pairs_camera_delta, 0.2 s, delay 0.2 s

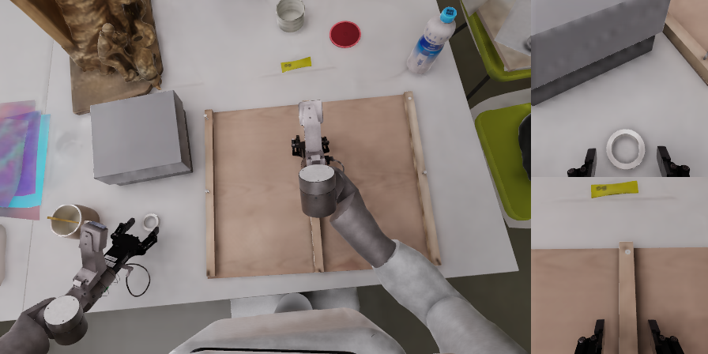R 110 -97 847, 3 -48 88, 100 -6 -7, 44. L -312 129 839, 32 -56 76, 94 30 -17, 63. Camera 851, -9 -25 -96

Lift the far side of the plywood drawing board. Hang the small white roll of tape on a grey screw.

R: position x=+6 y=+0 z=+28 rotation rx=-0.3 ry=+0.4 rz=-0.1 grip=-44 | L: position x=+7 y=-10 z=+25 rotation rx=+0.5 ry=+0.1 rz=+0.0 grip=-30
